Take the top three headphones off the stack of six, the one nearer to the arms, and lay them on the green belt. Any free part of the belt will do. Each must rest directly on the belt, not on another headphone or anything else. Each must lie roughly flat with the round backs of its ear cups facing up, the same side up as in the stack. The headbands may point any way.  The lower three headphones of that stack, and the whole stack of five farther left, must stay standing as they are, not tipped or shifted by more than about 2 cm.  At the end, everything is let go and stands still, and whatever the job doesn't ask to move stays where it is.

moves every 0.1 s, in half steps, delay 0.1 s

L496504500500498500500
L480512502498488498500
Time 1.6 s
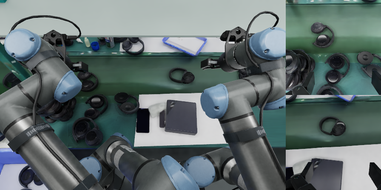C559 R575633365501586551600501497088 L427638364499588547600499503088

L460526503498476496500
L436540503497462494500
L418554499497452494500
L404562496497442492500
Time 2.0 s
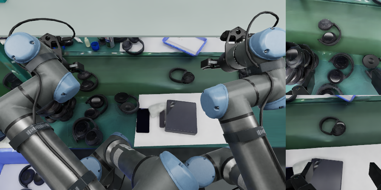C559 R575633365501586551600501497088 L419642364494589545598497519088

L395572489497434492500
L387578482499428490500
L384582474501422490500
L387582464503420492500
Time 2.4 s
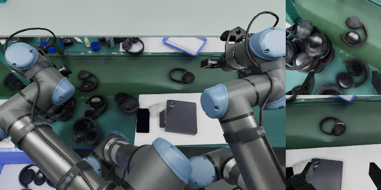C559 R575633365501586551600501497088 L400655362481590539582493557088

L391582457504420494500
L398582451506422495500
L406578448508422497500
L418570445508428497500
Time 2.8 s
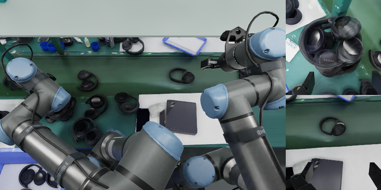C559 R575633365501586551600501497088 L381670354468590529544487589088

L430562446508434499500
L442554449508442501500
L456544456508452501500
L467532465506464501500
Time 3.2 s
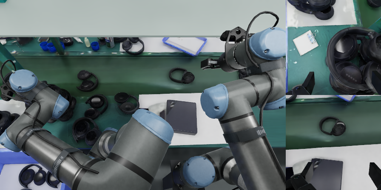C559 R575633365501586551600501497088 L369681345458589518505482598088

L480520478504478500500
L491510489500490500500
L498504496
hold
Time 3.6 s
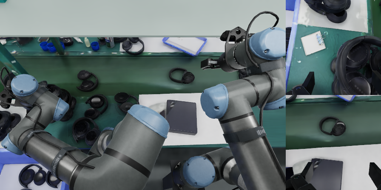C559 R575633365501586551600501497088 L365684341456589514493480598088

hold
hold
L494510501494500501460
L490520503488500501460
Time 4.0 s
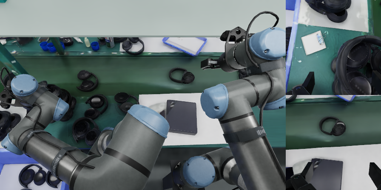C559 R575633365501586551600501497088 L365684341456589514493481598087

L488528505484500501460
L488526505484500501469
L488528505484500501484
L488528505484502501494
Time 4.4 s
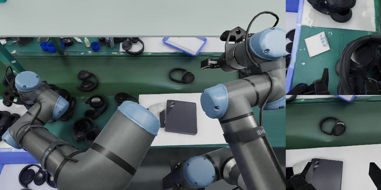C559 R575633365501586551600501497088 L363689342456590505493490599043

L488530505484500499500
L488528505484500499500
L492522503490500499500
L498516502
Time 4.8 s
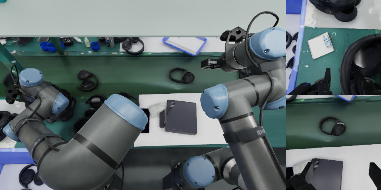C559 R575633365501586551600501497088 L361694343456590497493500600040

L500508502500500502460
L502506500500500500460
L502502500500500500461
L502502498500500500477
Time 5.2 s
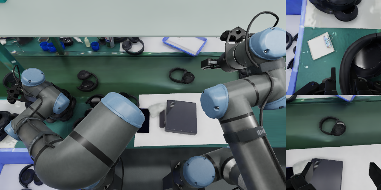C559 R575633365501586551600501497088 L361696343456590496493501600017

L500502500500500500490
L500502500500500500490
L500500500500500500490
hold
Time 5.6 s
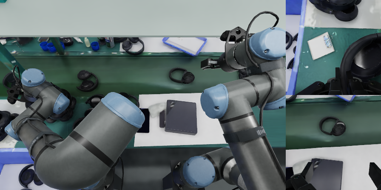C559 R575633365501586551600501497088 L361696343456590496493501600010

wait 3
L500488500
L500476500
L500474500
L506474499
L512476495
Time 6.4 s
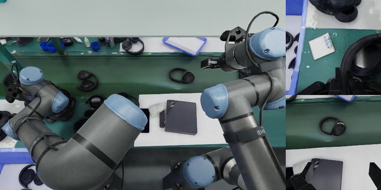C559 R575633365501586551600501497088 L361693343456590496493501600010

L517470493
L517470493
L512476495
L514476495
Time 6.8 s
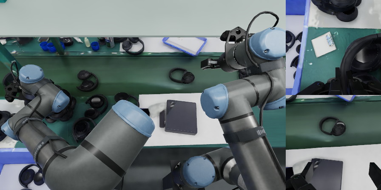C559 R575633365501586551600501497088 L364689341456590496493501600010

L515476493
L519470494
L517470493
L512476495
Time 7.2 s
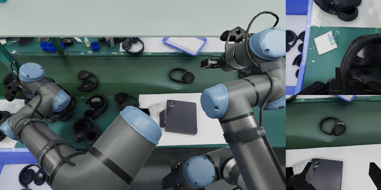C559 R575633365501586551600501497088 L367685340456590496493501600010

L506486497
L500494500
hold
hold
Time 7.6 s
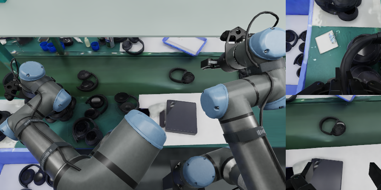C559 R575633365501586551600501497088 L368682340456590496493501600010

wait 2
L499498514500504500490
L501500556502518500490
L508504619504536500490
L525510685508556501490
L554520739508572499490
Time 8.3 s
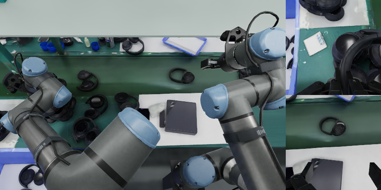C559 R575633365501586551600501497088 L370683357456590506511499599010

L597534781510586501490
L576528693506558501490
L613540702508564501490
L663556727510574501490
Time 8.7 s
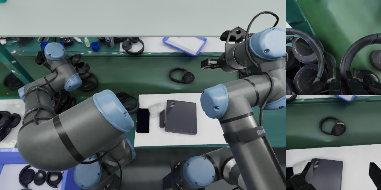C559 R575633365501586551600501497088 L383688394462589526548495587010

L653552704508568503490
L687564684508568503490
L738578681510576503490
L717572661510568501490
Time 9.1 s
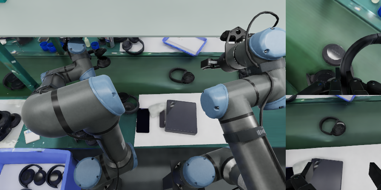C559 R575633365501586551600501497088 L413698430476587544581492559010

L727578620510562501490
L754586600512564503490
L732580586510558503490
L710574552510550503490
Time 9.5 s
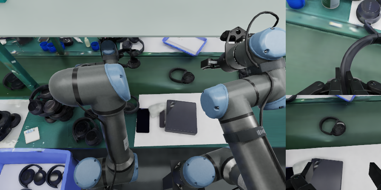C559 R575633365501586551600501497088 L459713454498583556598490518010

L698570531508546501490
L736584528510554501490
L644554508506534501490
L564524501504516500490
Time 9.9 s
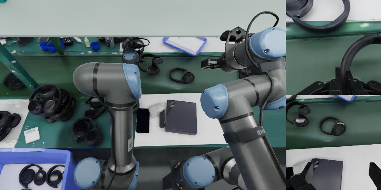C559 R575633365501586551600501497088 L495726460514580559599491489010

L516506499
hold
hold
hold
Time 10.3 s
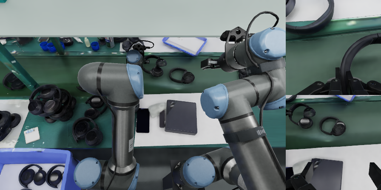C559 R575633365501586551600501497088 L499727461516579559598491484010

L500514500
L500526500
L500536500
L500534500
L500532500
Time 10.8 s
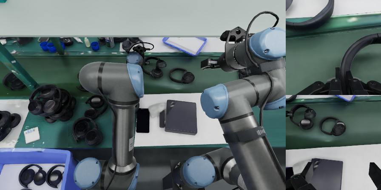C559 R575633365501586551600501497088 L500732461516579559598491484010

L500524500
L498518498
L498510498500500500530
L500508498498500500530
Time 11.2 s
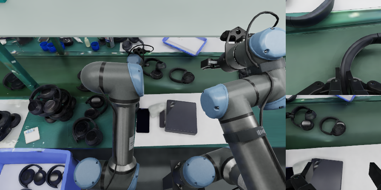C559 R575633365501586551600501497088 L500735461516579559598491484010

L500506500498500500530
L500502500498500500519
L498500500500500500507
hold
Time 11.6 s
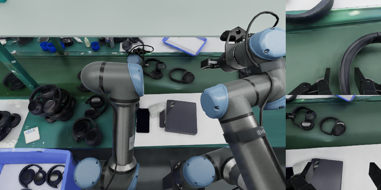C559 R575633365501586551600501497088 L500736460517579558598491484040

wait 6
L500488500
L500476500
L500466500
L500466500
